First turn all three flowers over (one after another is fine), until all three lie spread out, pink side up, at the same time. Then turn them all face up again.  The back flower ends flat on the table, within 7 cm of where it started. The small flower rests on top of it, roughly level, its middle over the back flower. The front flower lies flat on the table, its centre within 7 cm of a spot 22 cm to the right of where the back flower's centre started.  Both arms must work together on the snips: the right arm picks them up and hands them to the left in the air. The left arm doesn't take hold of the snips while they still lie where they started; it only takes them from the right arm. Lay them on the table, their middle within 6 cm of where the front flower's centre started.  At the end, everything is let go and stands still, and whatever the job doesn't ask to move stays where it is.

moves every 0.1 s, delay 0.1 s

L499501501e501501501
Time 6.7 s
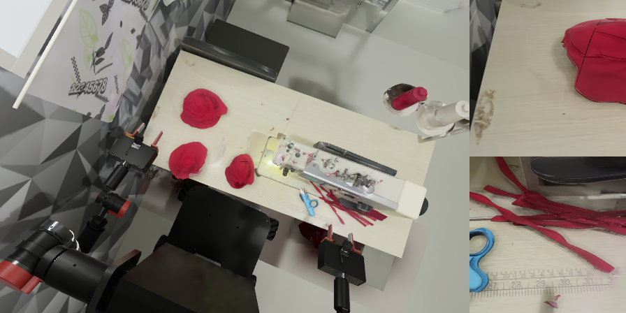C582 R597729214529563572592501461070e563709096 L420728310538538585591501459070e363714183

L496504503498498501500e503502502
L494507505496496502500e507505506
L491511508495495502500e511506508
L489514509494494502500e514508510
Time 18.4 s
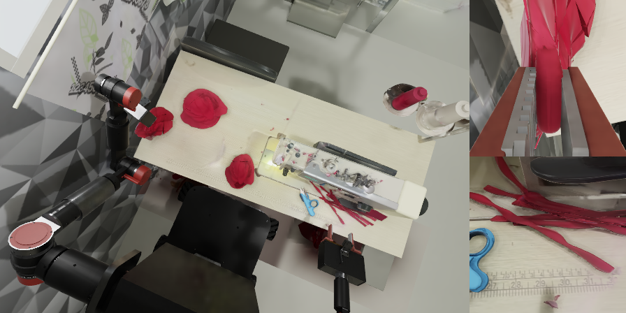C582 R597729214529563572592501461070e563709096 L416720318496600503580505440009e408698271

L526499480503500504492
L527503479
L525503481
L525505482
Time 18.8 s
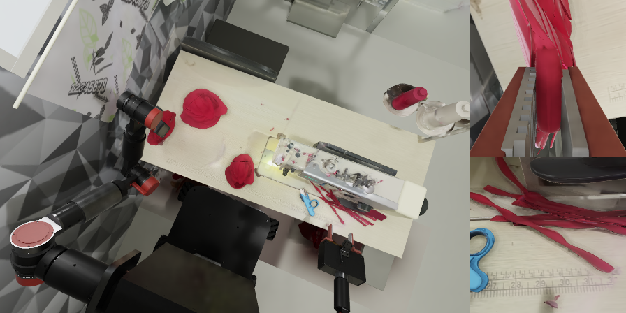C582 R597729214529563572592501461070e563709096 L427720310492599507579511440009e417700265

L527508481
L527509480500499500492e523504476
L516506487e517502483
L516510488
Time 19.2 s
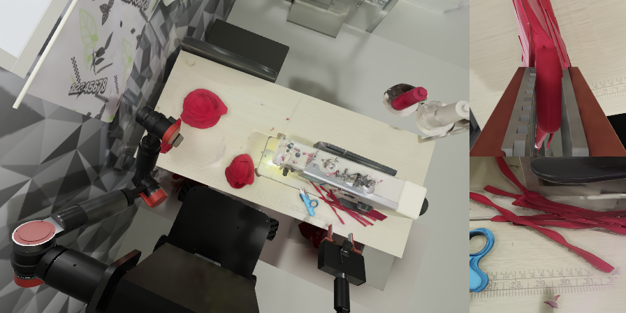C582 R597729214529563572592501461070e563709096 L438722302492599507580511441009e424702257

L522515485
L524518482
L514512489
L512514490
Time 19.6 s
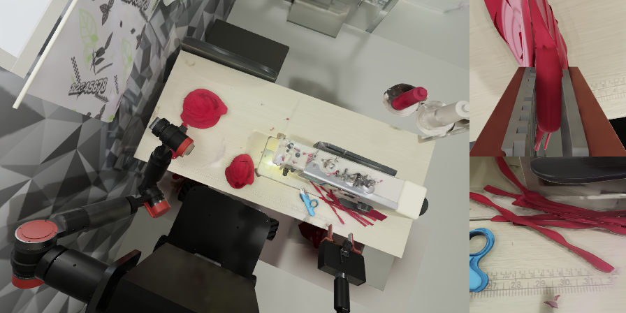C582 R597729214529563572592501461070e563709096 L446728296492599507580511441009e428704249

L517521487
L519525485
L512515491
L511516492
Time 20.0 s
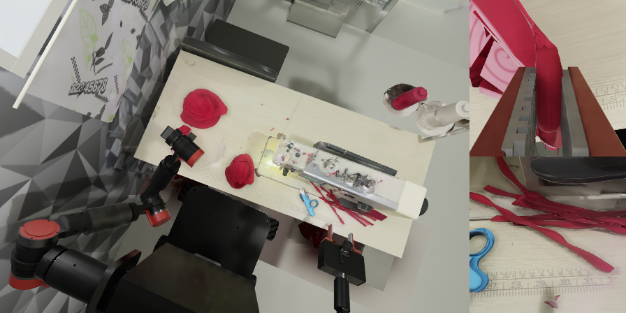C582 R597729214529563572592501461070e563709096 L453736291492599507580511441009e429707242

L514525489
L514527488
L510517492
L507515494
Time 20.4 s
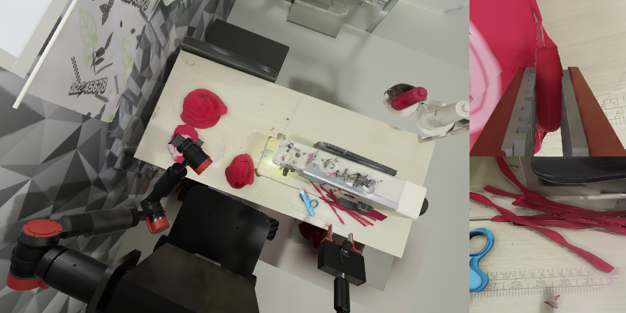C582 R597729214529563572592501461070e563709096 L458745287492599507580511441009e429710236

L506517495
L505515496
L504511497
L503509497
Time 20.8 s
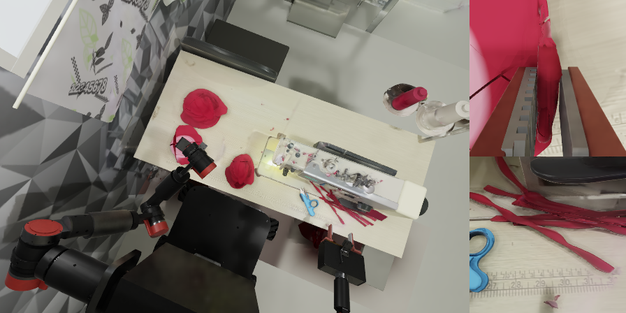C582 R597729214529563572592501461070e563709096 L461752285492599507580510441009e428711234

L502508498
L502506498e494503503
L502504498e494502504
L501504499
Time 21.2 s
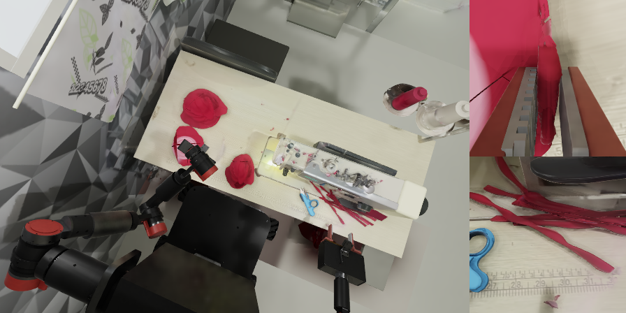C582 R597729214529563572592501461070e563709096 L462755284492599507580511442009e427712233

L502504499
L502505499
L501504499
L500502499
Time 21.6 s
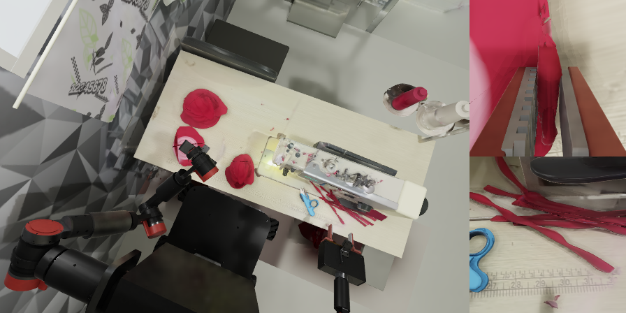C582 R597729214529563572592501461070e563709096 L463756284492599507580511441009e426712233

hold
hold
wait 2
L500500500500500500514
L501500500500500500508
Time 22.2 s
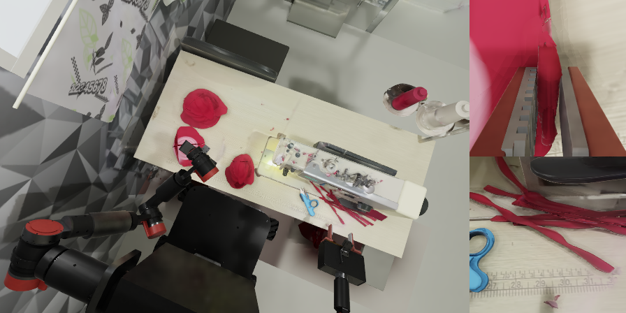C582 R597729214529563572592501461070e563709096 L463757284492599507580511441011e426713233

hold
hold
hold
hold
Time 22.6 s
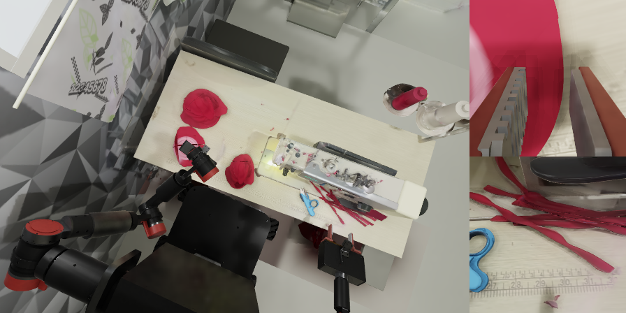C582 R597729214529563572592501461070e563709096 L463757284492599507580511441017e426712233

hold
L502483501500500500514
L505465502500500500514
L504463513501500501534
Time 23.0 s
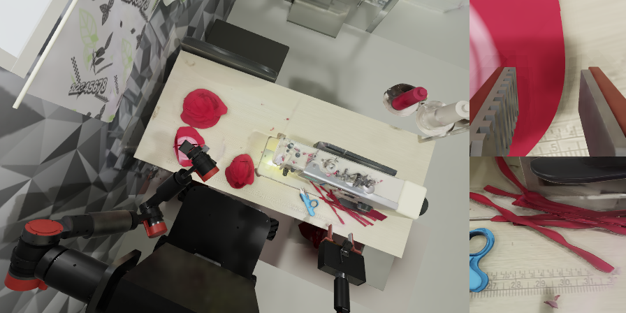C582 R597729214529563572592501461070e563709096 L463752284491599506580511442028e428711234

L501466523502500503527
L501481515501500502518
L501494504500500500506
hold
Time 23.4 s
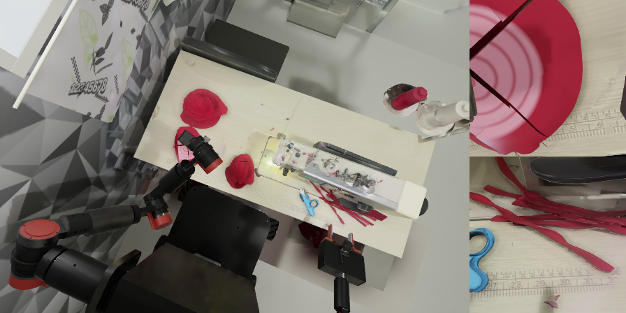C582 R597729214529563572592501461070e563709096 L464741290489599509580514442058e433705241

hold
hold
L500500500503477498500
L500500500506454496500
L501500499506449496500
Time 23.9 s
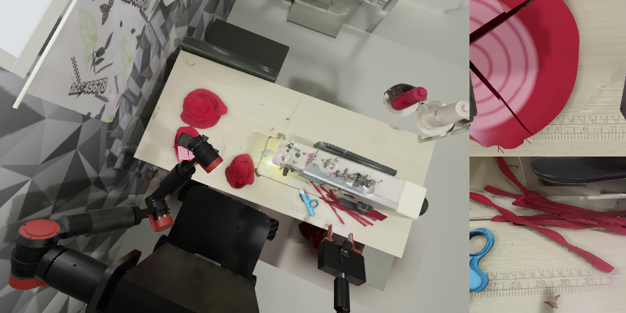C582 R597729214529563572592501461070e563709096 L464741290489599509593513465058e435705239

L501500499505449496500
Re500500500 L500500499503473497500e499501500
L500500499503473497500e496503503
Re500500500 L499501501503477499500e499501501
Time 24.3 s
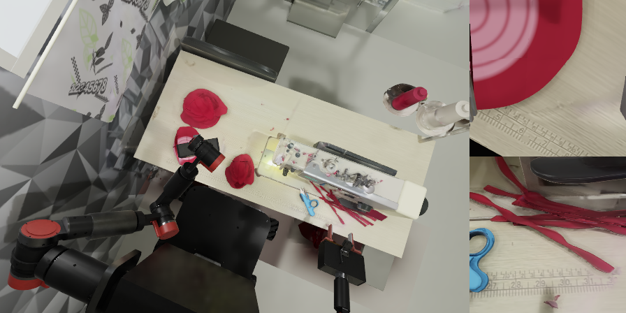C582 R597729214529563572592501461070e563709096 L464741290490599508596508527058e439703234

Re500500500 L500500500501496500500e495502506
L500500500502477498500
Re500500500 L500500501502477498500e502499499
L501500500503472498500
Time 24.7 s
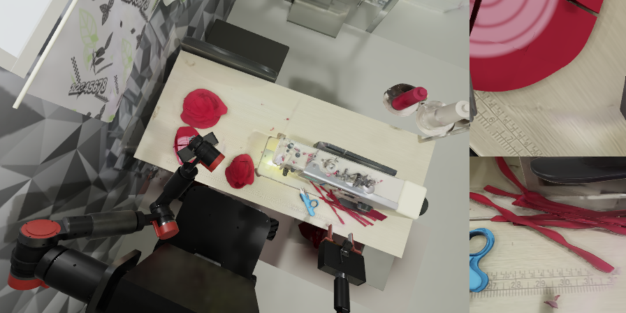C582 R597729214529563572592501461070e563709096 L464741290489599508584505554058e439703234

Re500500500 L499500500503476498500e500500500
Re500500500 L500500499501496499500e492505507
L499500500503477498500
L500500500502477498500
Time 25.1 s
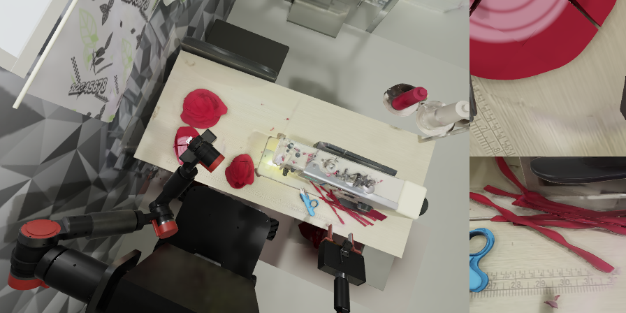C582 R597729214529563572592501461070e563709096 L464741290490599509563500577058e438703234

L501500500500496500500
hold
hold
hold
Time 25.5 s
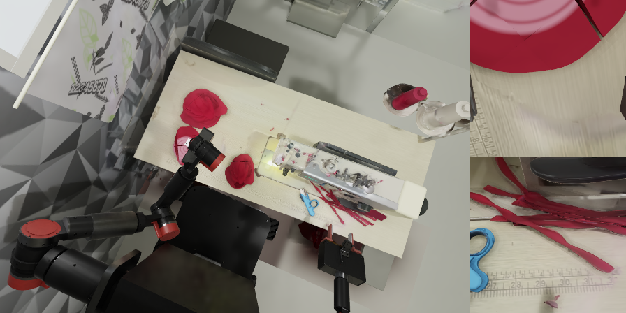C582 R597729214529563572592501461070e563709096 L464741290489599508554499584058e439703233

L502499502501500499500e498501501
L509495506504501497500e494504505
L518491508508503494500e489507509
L527488507510505492500e485509512
L532488501509507491500e481510516
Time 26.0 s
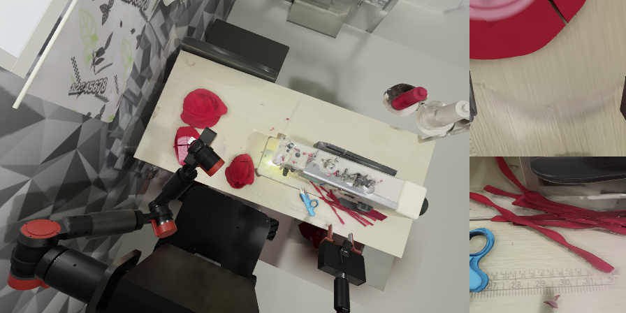C582 R597729214529563572592501461070e563709096 L470738292496598517555488582058e436704236

L534490490508510490500e478510517
L533495477506512490500e476511517
L529501465503513492500e476509517
L521508456500514495500e477507516
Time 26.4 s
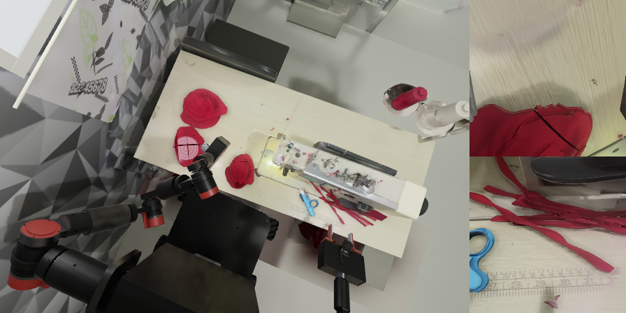C582 R597729214529563572592501461070e563709096 L485734285515595526564470571058e427709243

L511513451497514498500e479506514
L503514453496512500500e482504511
L498513463496509501500e486503508
L497509477497505501500e491502504
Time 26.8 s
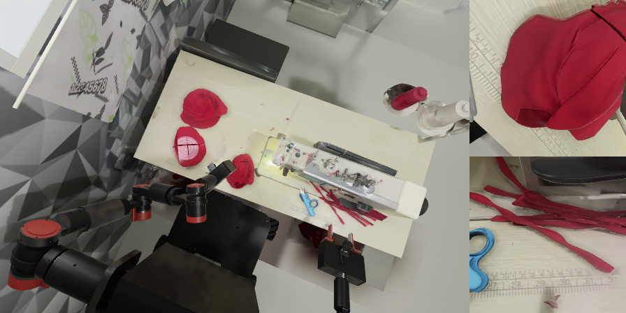C582 R597729214529563572592501461070e563709096 L490739265522596519575471560058e419711248

L498503492e496501502
hold
hold
hold
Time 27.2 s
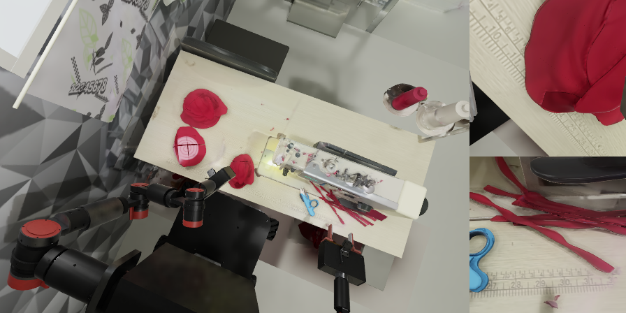C582 R597729214529563572592501461070e563709096 L489741262522596516577473558058e417712249

hold
L505514497501500500479
L509526494501500500479
L508525493500500500487e498511476
L505513497e502510473
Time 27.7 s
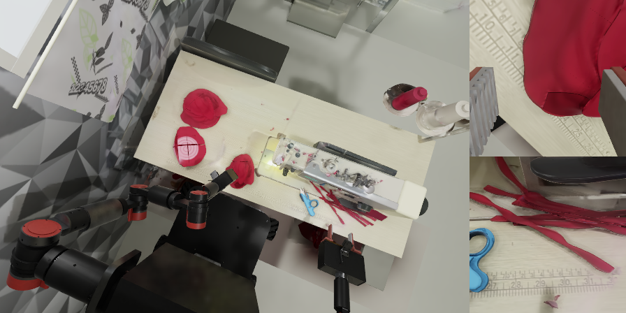C582 R597729214529563572592501461070e563709096 L491747260522596517577472557040e416713247

L503511497499500499488
L502514498500500500489
L501514498500500500495e500506480
L502511499e502507475
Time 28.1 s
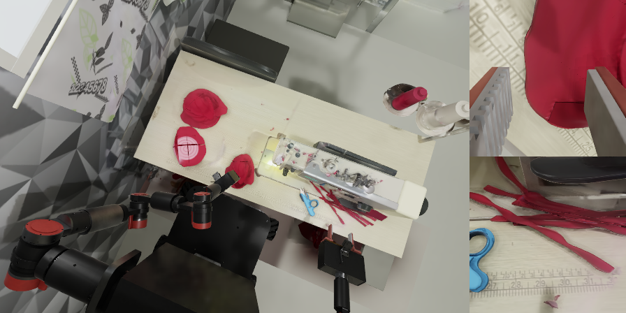C582 R597729214529563572592501461070e563709096 L493753259523596517577472557029e415716240

L501509498
L501506499
L501505499e504502484
L501505499e505502480
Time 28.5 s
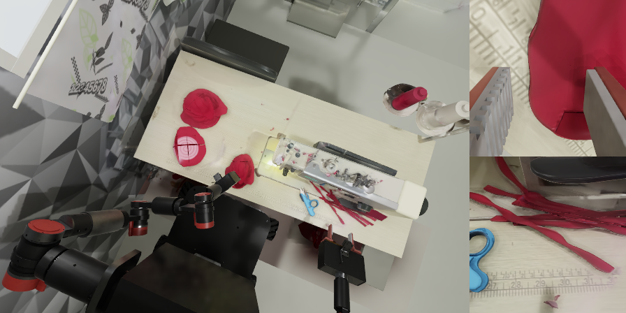C582 R597729214529563572592501461070e563709096 L493757259523596517577471557028e415718234

L501505498
L501504500
L501504500
L500503499500500500472e503501487
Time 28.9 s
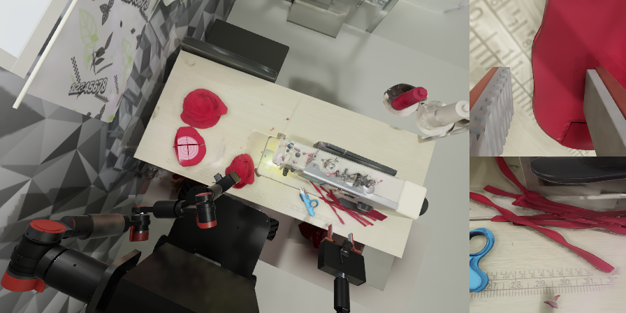C582 R597729214529563572592501461070e563709096 L494759258523596516577471557028e416718229

L500501500500500500472e504500487
L500500499500500500482
L500500500500500500493
L500500500500500500493
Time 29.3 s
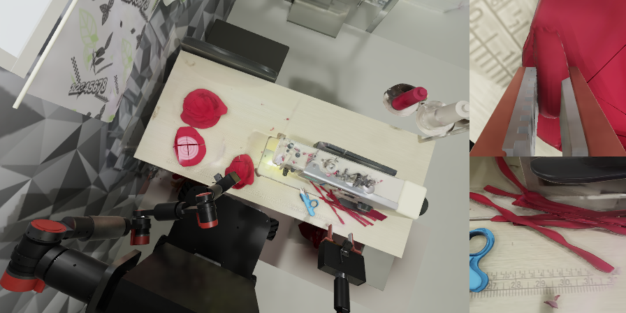C582 R597729214529563572592501461070e563709096 L494759258523596517577472558008e417719226

L500500500500500500493
hold
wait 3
L510481508499506503493
L521462516497511506493
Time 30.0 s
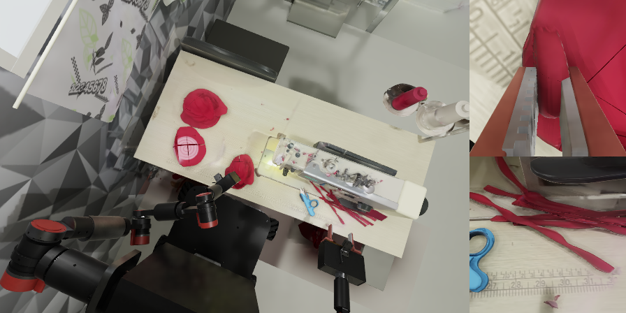C582 R597729214529563572592501461070e563709096 L494758259522596516578473556008e419717227

L527454519497512506493
L525455518497512506493
L524457518498512503493
L522461518499512501493
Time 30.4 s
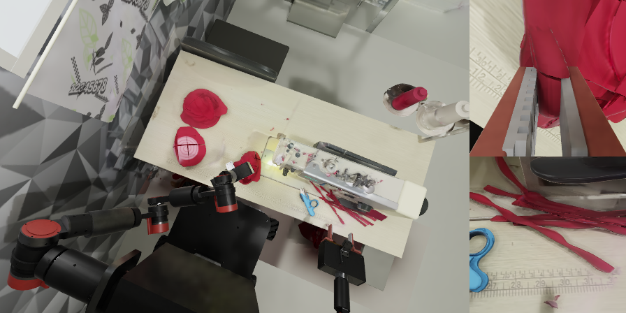C582 R597729214529563572592501461070e563709096 L504740266515598508589483541008e436703240

L518468517500510499493
L516472516501509496493e505479526
L512476516501511497493e500481528
L508477517501512498493
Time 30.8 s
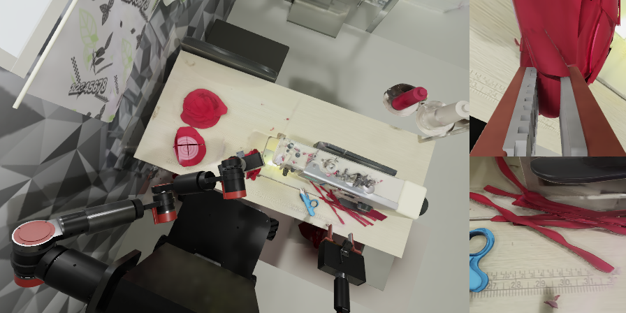C582 R597729214529563572592501461070e563709096 L512727273519598505595481526008e442692250

L496486516501513501493
L485495514500515506493
L481497513500516508493e494485523
L481497513500516507493e493485522
